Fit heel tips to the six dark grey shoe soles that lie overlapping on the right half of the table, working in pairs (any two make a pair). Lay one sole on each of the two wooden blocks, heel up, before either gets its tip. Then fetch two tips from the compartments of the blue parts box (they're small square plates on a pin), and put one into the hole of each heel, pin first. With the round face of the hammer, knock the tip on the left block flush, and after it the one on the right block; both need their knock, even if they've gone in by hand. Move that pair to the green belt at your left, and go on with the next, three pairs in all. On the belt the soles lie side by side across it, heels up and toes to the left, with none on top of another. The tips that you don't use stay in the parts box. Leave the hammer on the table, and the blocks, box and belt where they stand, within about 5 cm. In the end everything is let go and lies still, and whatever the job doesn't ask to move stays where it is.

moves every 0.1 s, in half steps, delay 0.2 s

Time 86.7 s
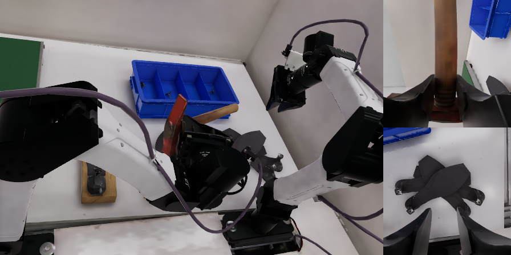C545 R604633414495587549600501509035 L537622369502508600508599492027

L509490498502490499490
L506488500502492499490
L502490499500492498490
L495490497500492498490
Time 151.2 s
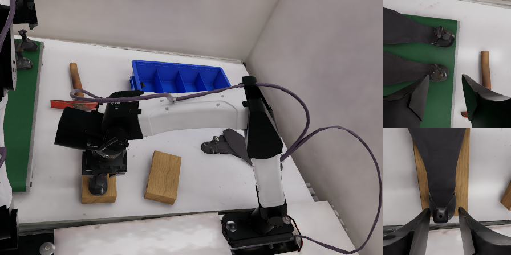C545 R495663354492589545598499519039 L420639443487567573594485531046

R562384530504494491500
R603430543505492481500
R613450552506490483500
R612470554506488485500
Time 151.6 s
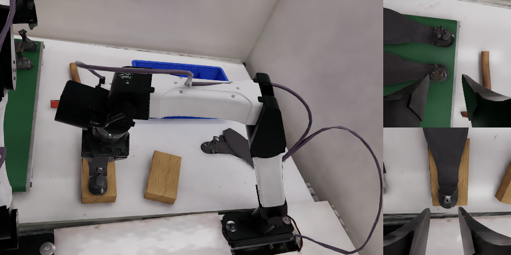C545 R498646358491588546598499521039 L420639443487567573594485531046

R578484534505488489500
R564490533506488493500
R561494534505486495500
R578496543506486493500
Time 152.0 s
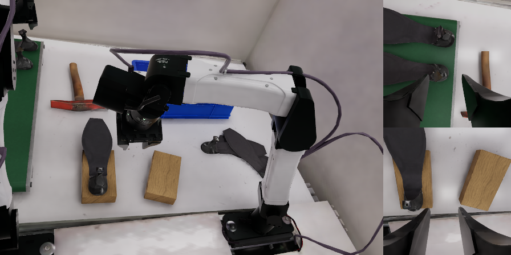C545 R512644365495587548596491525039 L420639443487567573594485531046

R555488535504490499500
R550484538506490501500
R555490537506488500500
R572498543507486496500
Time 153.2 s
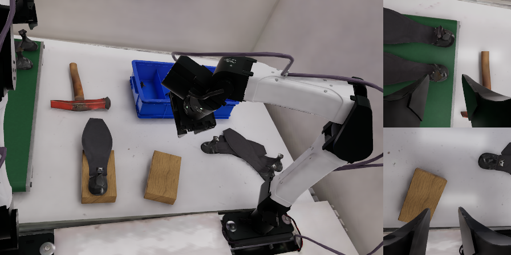C545 R542641382496584553592482535039 L420639443487567573594485531046

R552500532505488497500
R548498529504484499500
R549502527505482497500
R566506533505480497500
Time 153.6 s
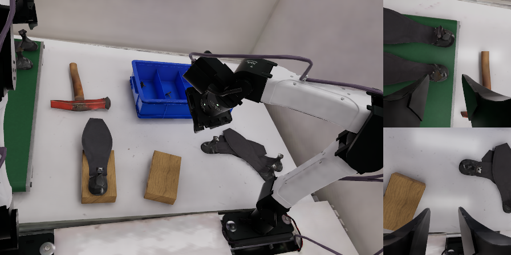C545 R553640388498582557589476538039 L420639443487567573594485531046

R545502524502484499500
R543502519504480501500
R543506519504476499500
R561512522503474497500
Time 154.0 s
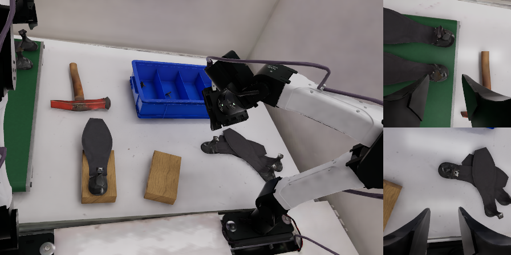C545 R563639392499580559588472540039 L420639443487567573594485531046

R545506518502480500500
R538504512503478503500
R541510508503476503500
R560514509501478502500
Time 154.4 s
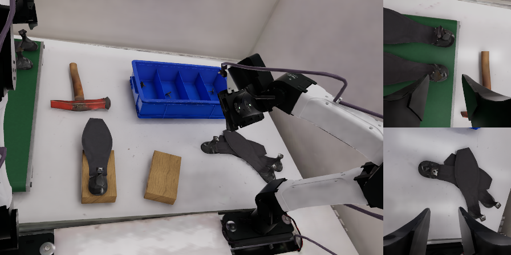C545 R576640395499579561584468543039 L420639443487567573594485531046

R541508508501482504500
R534506503503478505500
R533512498503472503500
R555518494503474503500
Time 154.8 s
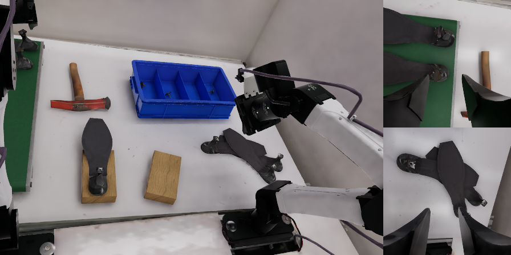C545 R587640396499578562583466544039 L420639443487567573594485531046

R536510497505478505500
R530510495505472503500
R529516491503468503500
R550522484503470503500
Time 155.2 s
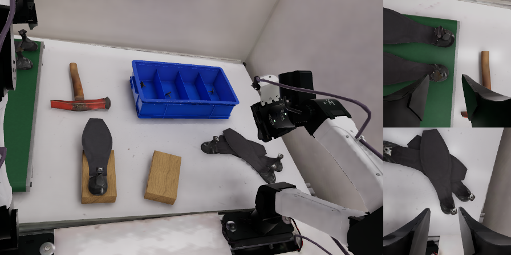C545 R598641394499577564581463545039 L420639443487567573594485531046

R530514489505472503500
R519522488505464503500
R517536490505458503500
R532544488505464503500
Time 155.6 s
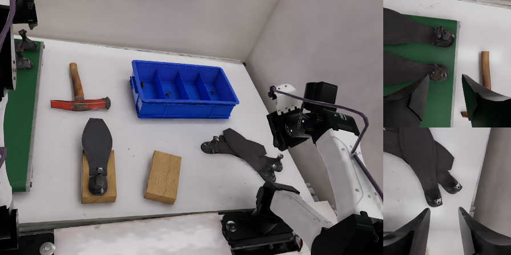C545 R611643391500575566579460546039 L420639443487567573594485531046

R517534492507466506500
R488534507509460506500
R471536515510462509500
R474544514508472510500
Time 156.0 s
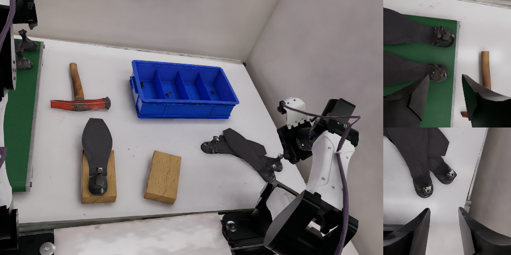C545 R619647387500576565577459549039 L420639443487567573594485531046

R481536516510480509500
R486524521513484507500
R488516522513486507500
R488512522513486507500
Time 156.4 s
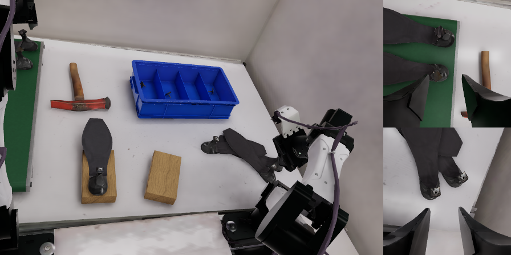C545 R618655386494578562574462555039 L420639443487567573594485531046

R488514522513488507500
R486516521512488509500
R485518519512488509500
R485510519512490509500
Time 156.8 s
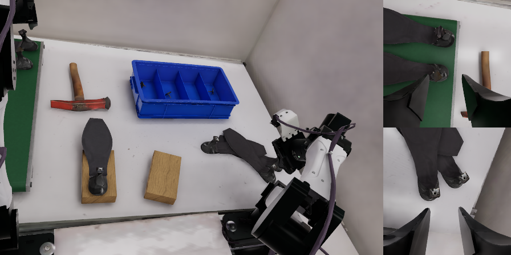C545 R619657386494577563573460556039 L420639443487567573594485531046

R484504521512490509500
R482500520512490509500
R482500520512490509500
R482500520512490509500
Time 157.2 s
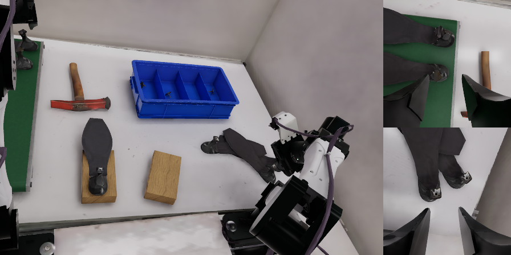C545 R620658386494577563573460556039 L420639443487567573594485531046

R481502518510490511500
R483500516508492508500
R486496513509492506500
R490496508505494505500
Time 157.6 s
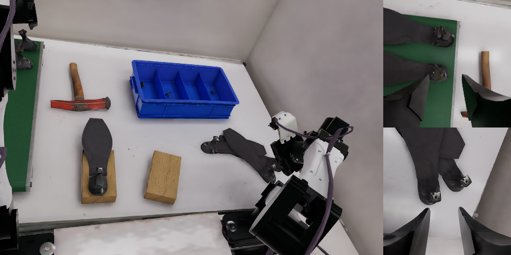C545 R619659387491575565572460556039 L420639443487567573594485531046

R491498504
R496500501
hold
hold
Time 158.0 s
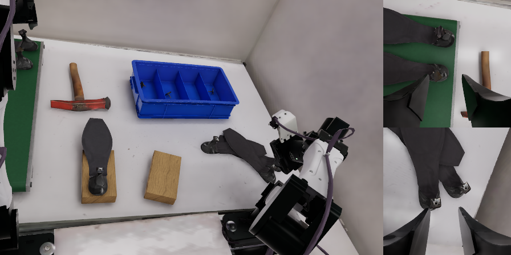C545 R617658389488573567572460557039 L420639443487567573594485531046

hold
R504520499488500507500
R508534502478498513500
R508536502478498513500
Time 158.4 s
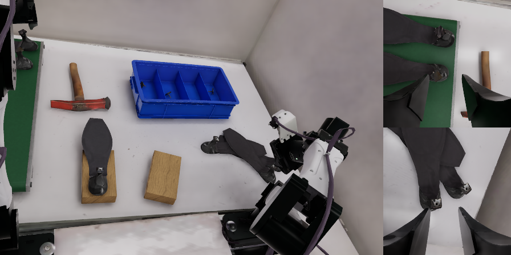C545 R617660388486575565573463558039 L420639443487567573594485531046

R507528504478498515500
R508514508485500511500
R510506511487500511500
R510504511489500510500
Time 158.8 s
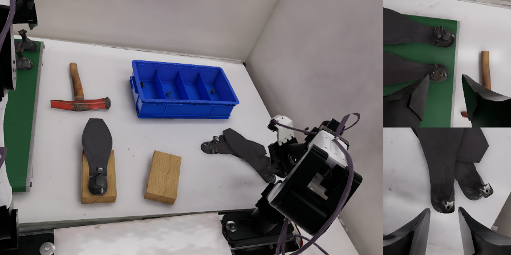C545 R617668387476582551575482564039 L420639443487567573594485531046

R510502509492500508500
R508500508492500508500
R506502508492500508500
R506502508492500508500
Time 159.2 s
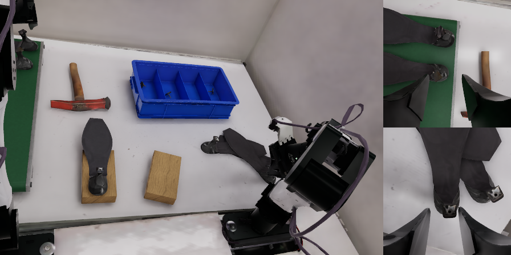C545 R617671387471585545576492564039 L420639443487567573594485531046

R504500507494500507500
R506494508
R506488510
R506486510
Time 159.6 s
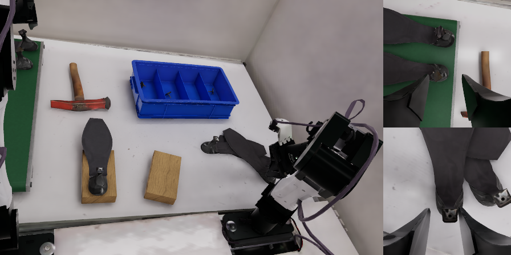C545 R617673387468586541576498565039 L420639443487567573594485531046

R506486508
R504486507
R503488505
R500494500
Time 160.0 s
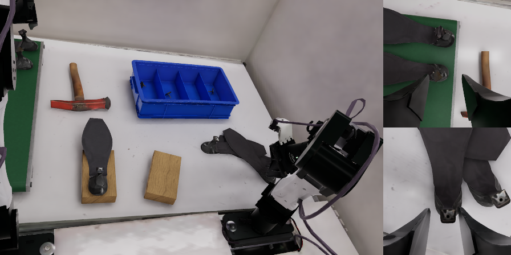C545 R618672388469585542576496565039 L420639443487567573594485531046

R497500497
R497502495
R497502495
R497502495
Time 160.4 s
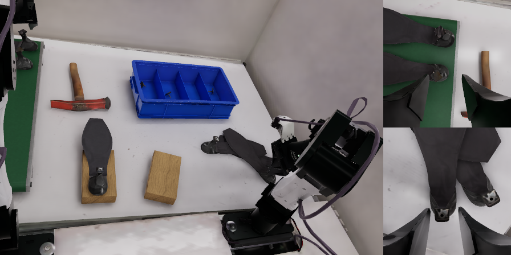C545 R618671389469585543576495565039 L420639443487567573594485531046

R497500495
R499500498
hold
hold
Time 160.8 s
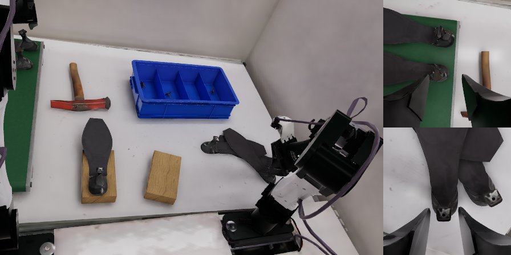C545 R618671388468585542576496565039 L420639443487567573594485531046

hold
R500500500500500498460
R500500500500500498460
R500500500500500498475
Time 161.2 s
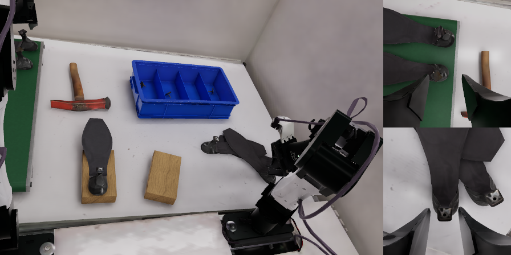C545 R618671388468585542576496565025 L420639443487567573594485531046

R500500500500500498487
R500500500500500498487
R500500500500500498487
R502474500
R502448500
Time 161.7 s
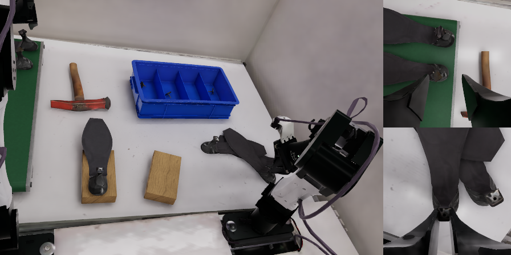C545 R618671388468585542576496565014 L420639443487567573594485531046

R502406500
R500374500
R469380484495506503490
R437400465490510506490
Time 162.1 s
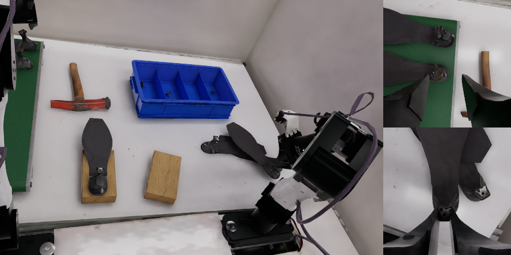C545 R619659391471584545576492564014 L420639443487567573594485531046

R408446449485520509490
R400478446483530508490
R415496453483538508490
R424512458484546506490
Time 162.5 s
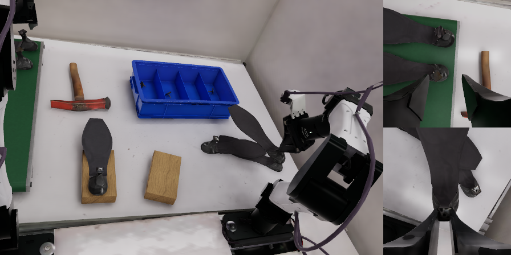C545 R608645387471583547576491564014 L420639443487567573594485531046

R431518464482550506490
R433518471485552502490
R463510491494550500490
R467508502498554500490
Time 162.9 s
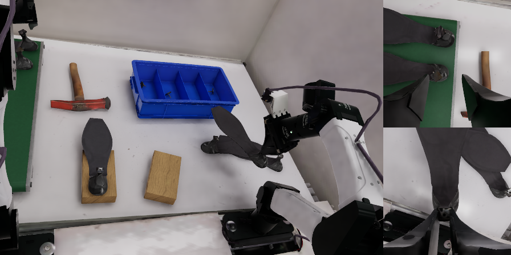C545 R592645379471586542580497560014 L420639443487567573594485531046

R460506504500558498490
R438506501503552497490
R454504509507546498490
R456500518509556498490
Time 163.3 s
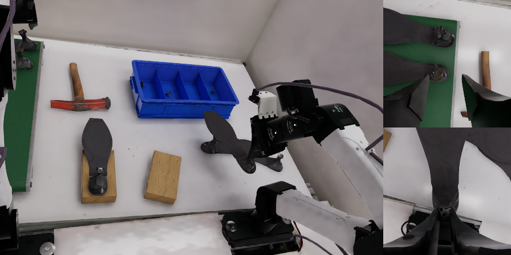C545 R582646373475588541585500552014 L420639443487567573594485531046

R449492520514558502490
R425488512516552502490
R440482516517542506490
R442484518517548506490
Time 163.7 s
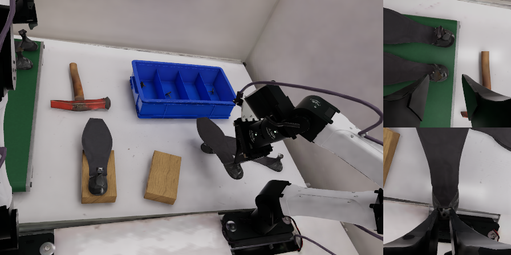C545 R572648369486591540592497539014 L420639443487567573594485531046

R438484515517548506490
R417482508517544504490
R437486511515536504490
R442490510515540504490
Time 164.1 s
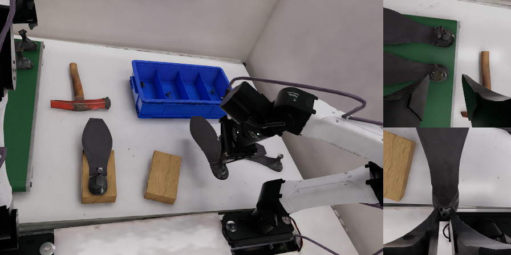C545 R561647367492590542597497525014 L420639443487567573594485531046

R440488507515542504490
R425488503516540502490
R416500497514542502490
R426506500516544502490
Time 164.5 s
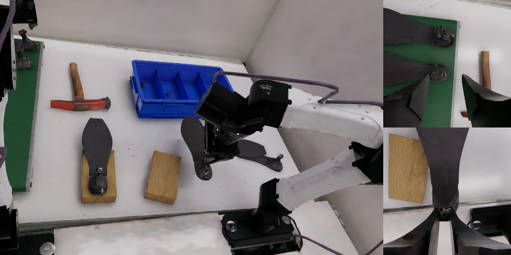C545 R551647365496591542599499513014 L420639443487567573594485531046

R443506506516540500490
R460514510516530500490
R476520514516520500490
R483524516517512498490
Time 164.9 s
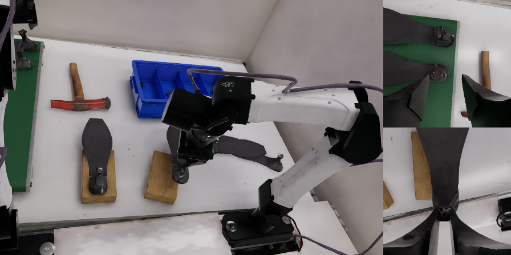C545 R540649361502591542600499497014 L420639443487567573594485531046

R483524518517508498490
R483524518517506498490
R487522519517504498490
R489520518517502498490
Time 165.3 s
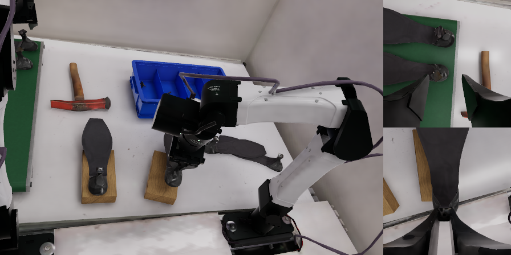C545 R537653360504591541600500492014 L420639443487567573594485531046

R491522518517502496490
R493526519517502496490
R495526519518502494490
R501520521518502494490
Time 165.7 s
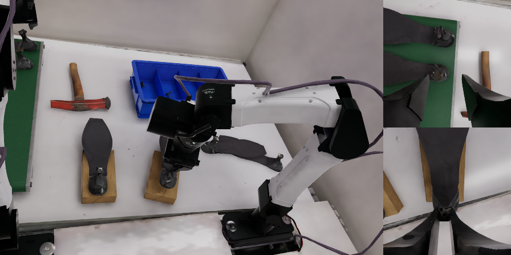C545 R535654360502591542600501492014 L420639443487567573594485531046

R503514521518502494490
R505510522516502494490
R507510522516502494490
R507510520516502494490
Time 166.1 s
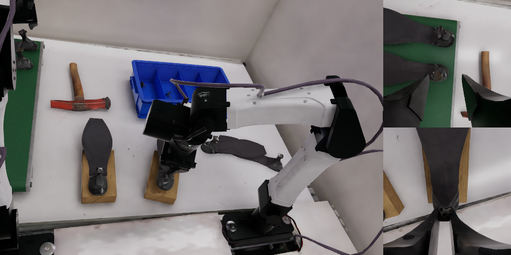C545 R534655360502591542600501492014 L420639443487567573594485531046

R507510520516502494490
R507508520516502494490
R506506516514500495490
R503500513509500498490
R502498509
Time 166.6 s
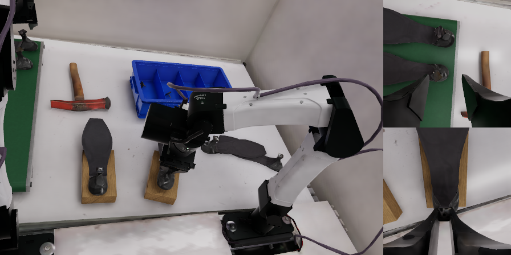C545 R535657361505589546600499491014 L420639443487567573594485531046

R501498504
hold
hold
hold
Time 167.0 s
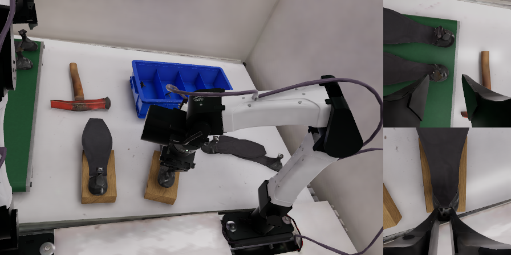C545 R535657362505587548600499491014 L420639443487567573594485531046

hold
R500508498
R500518498
R500522498
R497522497
R494514499
R494516499
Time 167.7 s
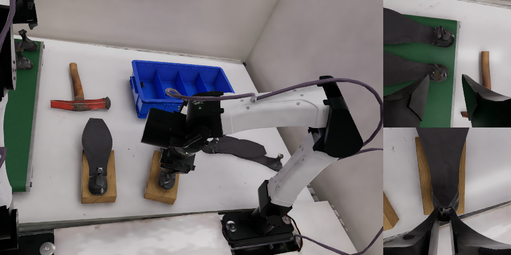C545 R536660362505587549600499491014 L420639443487567573594485531046

R495518497
R497522497
R497518497
R497512497
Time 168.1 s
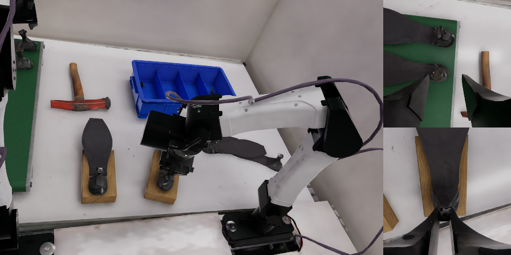C545 R535661362505587549600499491014 L420639443487567573594485531046

R497506497
R497504497
R499504498
R499504498
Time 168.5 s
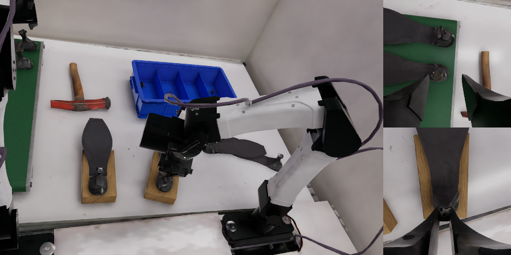C545 R535662362505587549600500491014 L420639443487567573594485531046

R499504498
R499504498
hold
hold
hold
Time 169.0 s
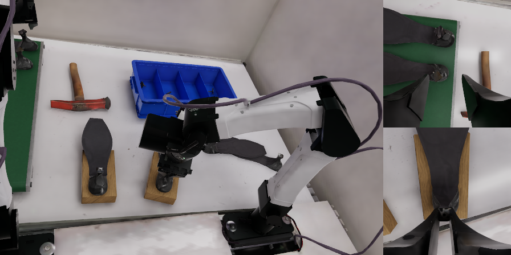C545 R535663362505587549600499491014 L420639443487567573594485531046

hold
R500500498500502500527
R500500498500502500527
R500500498500502500524
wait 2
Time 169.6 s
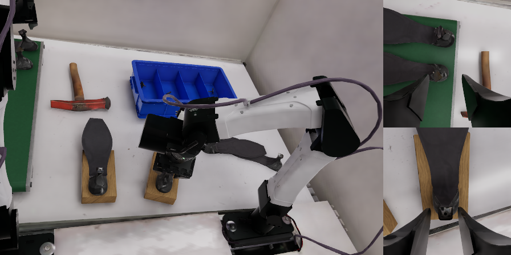C545 R535663362505587549600499490040 L420639443487567573594485531046

hold
hold
R500452500
R502404500
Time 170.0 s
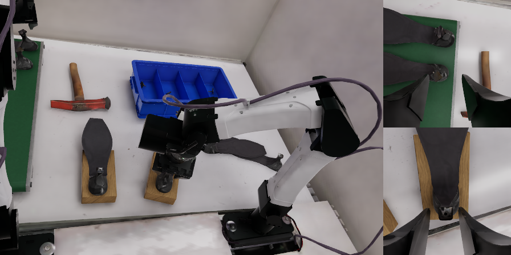C545 R535663362505587549599499490040 L420639443487567573594485531046

R508380533500494500490
R519376563502488499490
R542416587503482495493
R547446597504478491500
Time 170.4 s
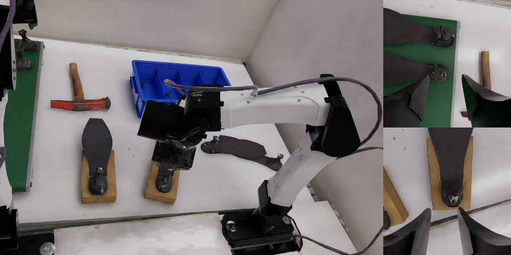C545 R532651365503587549600502491031 L420639443487567573594485531046

R540470595506472493500
R522480568505474495500
R516486568506474500500
R510486573506472501500
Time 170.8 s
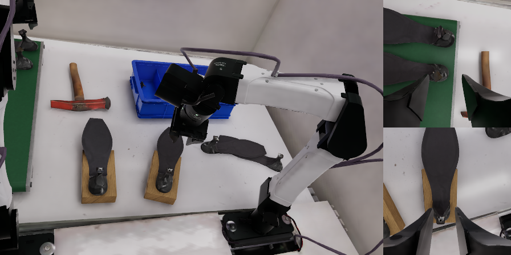C545 R540645380506587550600495497030 L420639443487567573594485531046

R515486588505472503500
R508484572505478505500
R504484571506474508500
R502484573506472508500
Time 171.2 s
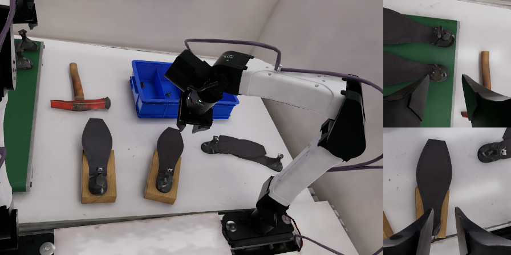C545 R544645391505586550600493502030 L420639443487567573594485531046

R506484588506470508500
R506482574508476508500
R500482574508474508500
R497484578508472508500
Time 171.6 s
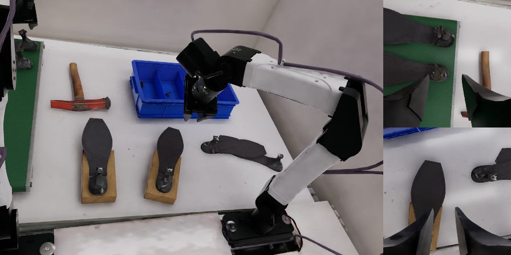C545 R548645402501586551599492511030 L420639443487567573594485531046

R501484593508470508500
R498484582509476506500
R490480586510474509500
R487474592514472510500
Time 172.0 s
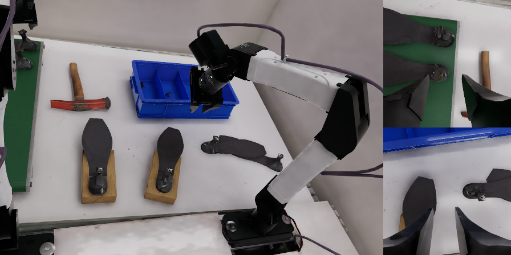C545 R551646411499586550598491518030 L420639443487567573594485531046

R491470607515470512500
R493472593514478512500
R491470593515474512500
R488470596516472510500
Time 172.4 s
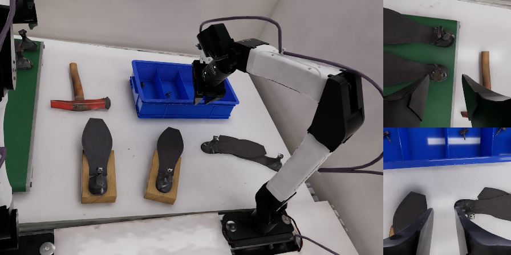C545 R554647422494586550596491525030 L420639443487567573594485531046

R493468608516470510500
R494468596516476510500
R497476594516474510500
R495482594516470510500
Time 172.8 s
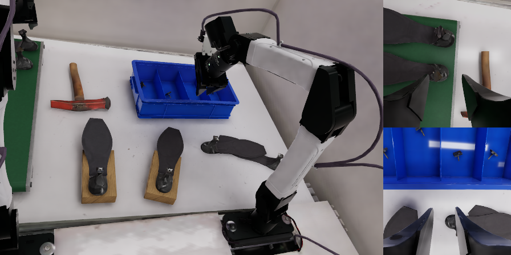C545 R555647433490586550594492533030 L420639443487567573594485531046

R497484609518468511500
R495482592518474511500
R494504573511480507500
R486524554501484504500
